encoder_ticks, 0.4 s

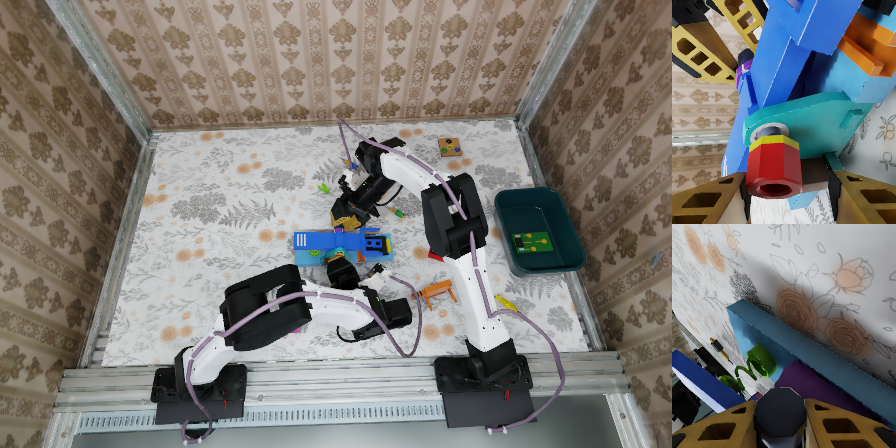R joints 22 138 112 -68 -48 13, 358 -9 65, -35 66 -67, 1 -71 -70, 21. L joints -78 127 75 -45 -72 -16, 247 -3 59, 91 28 -31, -24 -26 -94, 41. Camera -138 -9 939, 49 1 -87, -3 -100 -2
2296,3621,3322,1273,1498,2196,21,1160,3487,2899,1541,1227,1861,41

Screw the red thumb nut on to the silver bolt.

2296,3621,3322,1273,1498,2196,18,1170,3466,2898,1580,1235,1888,40
